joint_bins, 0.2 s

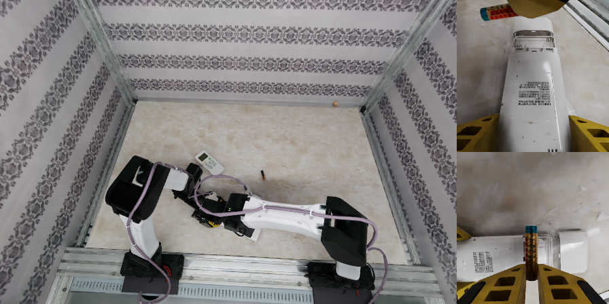R joints 74 112 82 -63 16 98, 145 15 67, 26 -13 -96, -41 -91 1, 9. L joints -20 107 41 -29 58 97, 173 95 13, -33 -78 -53, -92 39 1, 53. Camera -88 45 872, 53 3 -85, 5 -100 -1

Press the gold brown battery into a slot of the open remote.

132 129 125 132 125 129 0 128 128 128 127 128 128 105
